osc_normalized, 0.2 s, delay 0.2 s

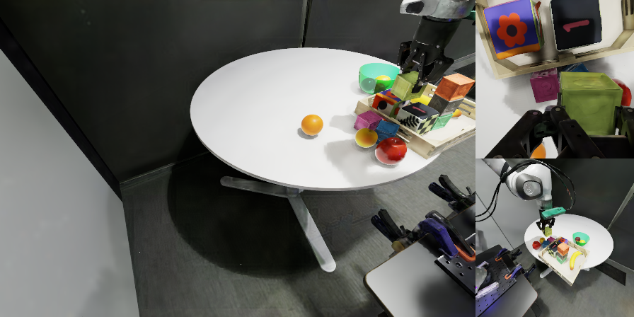R 484 -116 184, -1 0 -100, -97 23 1, 48. Camera 151 536 529, 65 -25 -71, -43 -90 -8

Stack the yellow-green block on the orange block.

[-0.032, -0.151, 0.046, -0.011, 0.003, 0.021, 0.81]
